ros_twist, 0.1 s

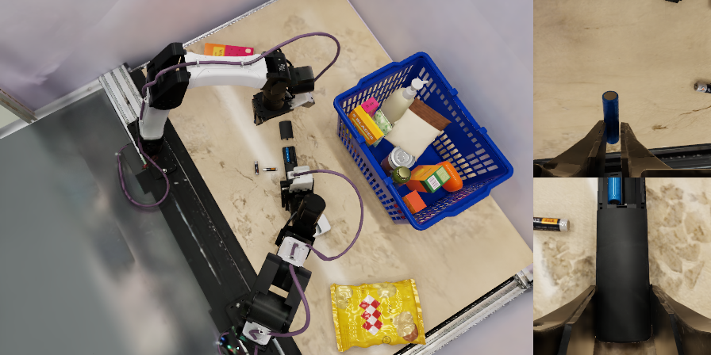R 304 -11 19, 35 80 -48, 92 -40 0, 38. L 310 191 88, -5 -1 -100, -18 -98 2, 9. Camera 104 -206 1184, 12 21 -97, 86 -51 -1

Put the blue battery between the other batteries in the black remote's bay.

right_twist: {linear: {x: 0.000, y: 0.000, z: 0.000}, angular: {x: 0.00, y: 0.00, z: 0.00}}
right_gripper: {position: 0.000}
left_twist: {linear: {x: 0.003, y: -0.028, z: -0.012}, angular: {x: 0.05, y: 0.09, z: 2.06}}
left_gripper: {position: 0.000}
